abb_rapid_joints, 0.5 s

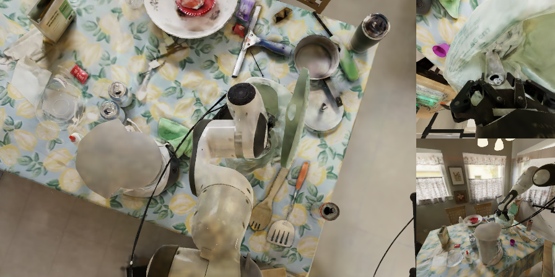R joints -9 29 -12 -109 -14 128 127, 530 -257 175, -25 -22 -94, 69 -72 -2, 65. Camera 367 -67 1544, 14 -2 -99, -10 -99 1
MoveAbsJ [-8.7,28.8,-12.4,-109.2,-14.3,127.6,126.9], vmax, fine, tool0;
g_MoveTo 64.6;

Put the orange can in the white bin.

MoveAbsJ [-6.9,17.8,-12.5,-114.2,-17.4,123.2,124.0], vmax, fine, tool0;
g_MoveTo 66.1;
